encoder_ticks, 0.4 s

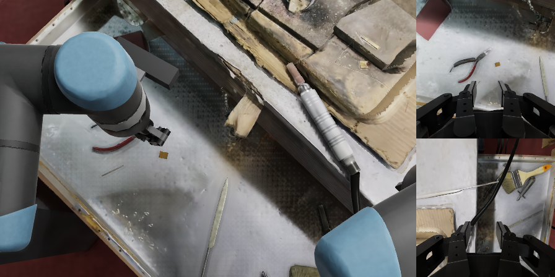R joints -200 -102 108 -96 -90 72, 420 -237 362, 0 -1 -100, -100 3 0, 37. L joints -230 -112 141 -118 -90 -62, 287 102 190, 0 1 -100, 21 -98 -1, 31. Camera 246 -93 950, 14 12 -98, 67 -74 0
-225,884,3277,961,1021,2868,37,-564,772,3647,705,1025,1346,31

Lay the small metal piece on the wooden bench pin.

-225,884,3277,961,1021,2868,37,-634,995,3744,385,1024,1078,31
